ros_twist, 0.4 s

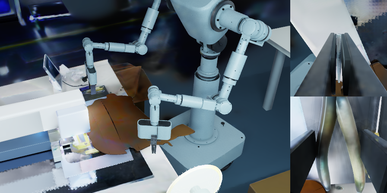R 593 -391 47, 1 -1 -100, -32 -95 0, 48. L 655 310 99, 0 1 -100, 73 -68 0, 5. Base. Head -15 53. Camera 1479 1306 1367, -49 -64 -59, -79 61 0

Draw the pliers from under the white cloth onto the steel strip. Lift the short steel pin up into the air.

right_twist: {linear: {x: -0.007, y: -0.001, z: -0.052}, angular: {x: 0.00, y: 0.02, z: 0.00}}
right_gripper: {position: 0.004}
left_twist: {linear: {x: 0.000, y: 0.000, z: 0.000}, angular: {x: 0.00, y: 0.00, z: 0.00}}
left_gripper: {position: 0.000}
cmd_vel: {linear: {x: 0.000, y: 0.000}, angular: {z: 0.000}}
head: {pan: 0.00, tilt: 0.00}
